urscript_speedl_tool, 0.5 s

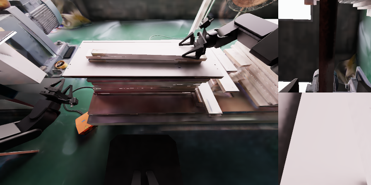R 230 291 437, -91 41 5, 5 -1 100, 95. L -375 364 267, 15 -1 99, 0 100 0, 52. Base. Camera 588, -1 86 51, 100 1 0

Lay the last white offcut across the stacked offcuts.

speedl(in_tool([0.001, -0.004, 0.006, 0.03, -0.02, -0.01]), a=5) # right
rq_move(1) # right
speedl(in_tool([0.000, 0.000, 0.000, 0.00, 0.00, 0.00]), a=5) # left
rq_move(123) # left
set_base([0.000, 0.000, 0.000])
